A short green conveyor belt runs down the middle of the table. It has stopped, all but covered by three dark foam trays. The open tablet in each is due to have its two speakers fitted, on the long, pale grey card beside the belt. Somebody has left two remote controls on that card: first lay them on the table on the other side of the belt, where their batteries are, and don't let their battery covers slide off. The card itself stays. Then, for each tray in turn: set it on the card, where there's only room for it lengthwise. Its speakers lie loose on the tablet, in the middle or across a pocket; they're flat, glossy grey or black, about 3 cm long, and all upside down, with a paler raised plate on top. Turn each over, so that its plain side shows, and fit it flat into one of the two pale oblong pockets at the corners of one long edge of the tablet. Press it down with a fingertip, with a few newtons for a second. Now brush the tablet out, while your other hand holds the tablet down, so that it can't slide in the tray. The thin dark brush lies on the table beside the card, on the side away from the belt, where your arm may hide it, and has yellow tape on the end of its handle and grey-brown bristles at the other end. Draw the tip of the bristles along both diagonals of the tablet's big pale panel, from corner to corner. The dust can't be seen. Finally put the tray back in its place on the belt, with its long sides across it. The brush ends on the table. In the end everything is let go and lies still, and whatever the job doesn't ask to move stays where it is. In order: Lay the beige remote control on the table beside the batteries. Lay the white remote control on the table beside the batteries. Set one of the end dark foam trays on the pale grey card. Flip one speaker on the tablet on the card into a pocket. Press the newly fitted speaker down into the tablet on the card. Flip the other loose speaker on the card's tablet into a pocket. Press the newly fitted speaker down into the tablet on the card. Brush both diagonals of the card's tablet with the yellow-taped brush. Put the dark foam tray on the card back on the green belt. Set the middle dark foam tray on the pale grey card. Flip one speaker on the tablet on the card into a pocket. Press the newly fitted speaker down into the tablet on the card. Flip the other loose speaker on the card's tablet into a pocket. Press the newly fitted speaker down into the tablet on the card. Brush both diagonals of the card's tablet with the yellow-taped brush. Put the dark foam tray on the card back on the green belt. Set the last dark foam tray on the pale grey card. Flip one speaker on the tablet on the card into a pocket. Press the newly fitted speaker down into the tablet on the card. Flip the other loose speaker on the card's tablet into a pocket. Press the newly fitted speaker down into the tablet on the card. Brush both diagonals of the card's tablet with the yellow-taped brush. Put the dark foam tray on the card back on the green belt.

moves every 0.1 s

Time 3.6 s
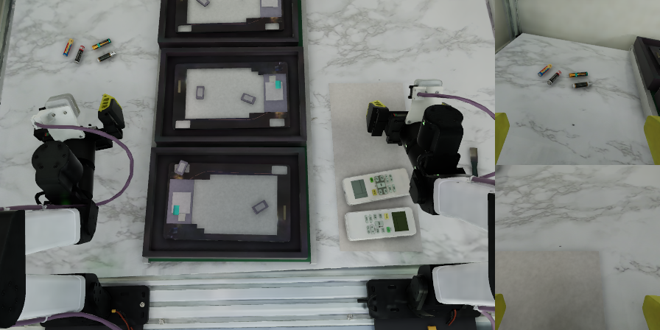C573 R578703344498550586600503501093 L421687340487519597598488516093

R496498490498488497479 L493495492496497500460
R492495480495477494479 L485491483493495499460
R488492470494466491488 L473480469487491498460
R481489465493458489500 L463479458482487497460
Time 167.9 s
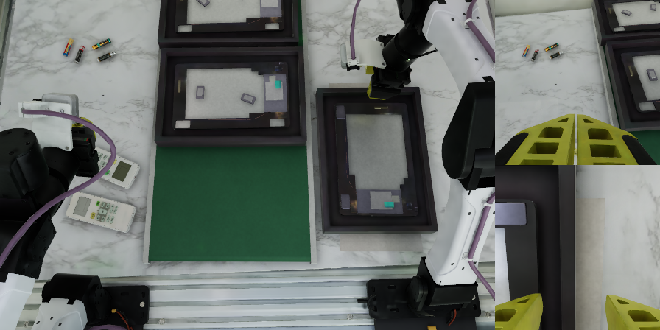C573 R564704353474597499500501600040 L434663319505551586600503492000

R499518499501500500487
R499518498500500500492
R499516498
R499513499
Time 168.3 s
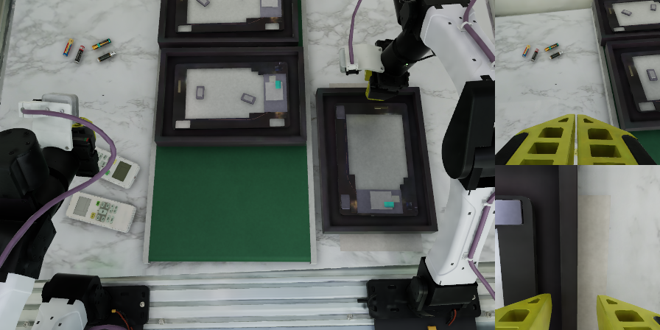C573 R564707353475597499500501600031 L434663319505551586600503492000

R499512498501500500486
R499509499501500500487
R499507500501500500493
R499505500
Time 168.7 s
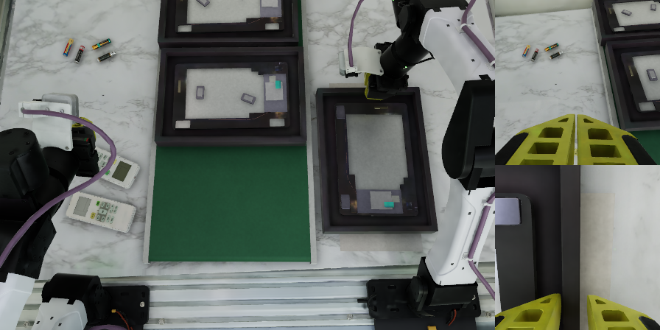C573 R564709352475597499500501600018 L434663319505551586600503492000

R499505500
R499504499
hold
hold
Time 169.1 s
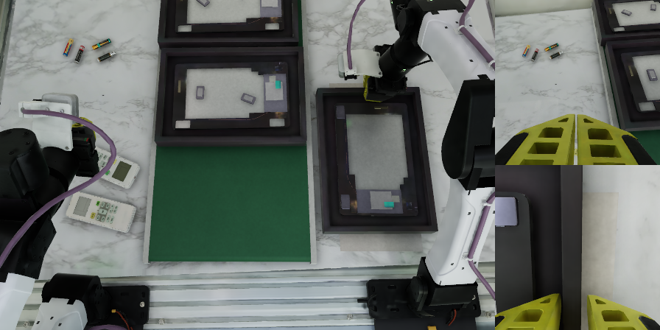C573 R563710352475597499499501600018 L434663319505551586600503492000

hold
hold
hold
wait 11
R500499500500500500482
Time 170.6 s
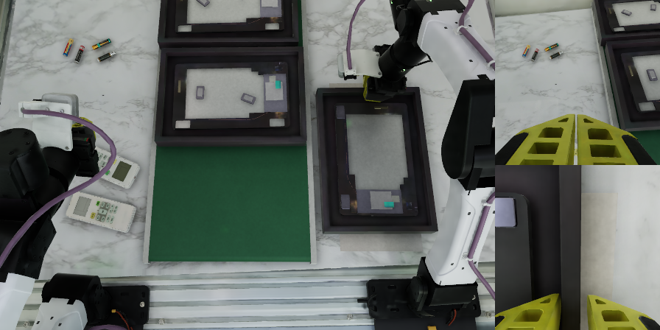C573 R563711352475597499500501600014 L434663319505551586600503492000

R500499500500500500482
R500499501501500500490
R500499501501500500490
R500499501500500500490
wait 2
R501489501503500500490
R501480500505500500490
R501471500507500501490
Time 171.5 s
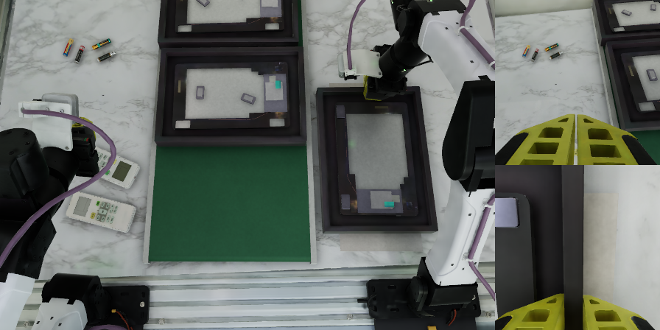C573 R563709352475597500500499600011 L434663319505551586600503492000

R501463500508500501490
R501461499501500501490
R501463495493500500490
R501466492487500500490
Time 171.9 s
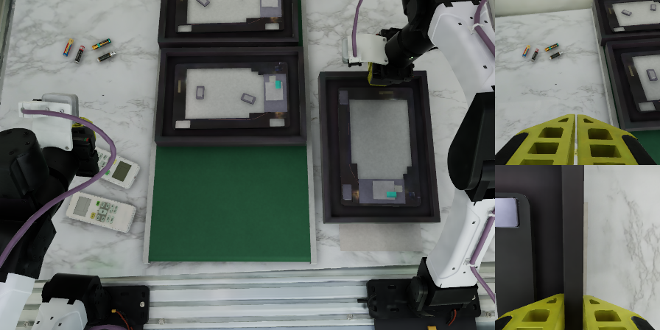C573 R563699355474596508500491600011 L434663319505551586600503492000

R501475486481500500490
R501497476479500500490
R502509471479500500490
R502511471482500500490
